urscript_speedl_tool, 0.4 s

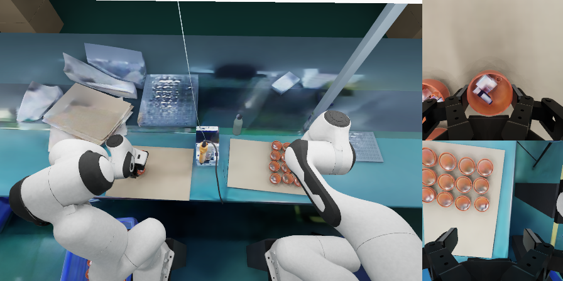R 342 837 335, -2 100 -2, -1 -2 -100, 85. L -394 1109 419, 0 100 0, -14 0 -99, 51. Camera 1141, 0 88 47, 100 0 0

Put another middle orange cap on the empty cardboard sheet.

speedl(in_tool([0.000, 0.000, 0.000, 0.00, 0.00, 0.00]), a=5) # right
rq_move(0) # right
speedl(in_tool([-0.012, 0.017, -0.085, 0.00, 0.00, 0.01]), a=5) # left
rq_move(38) # left
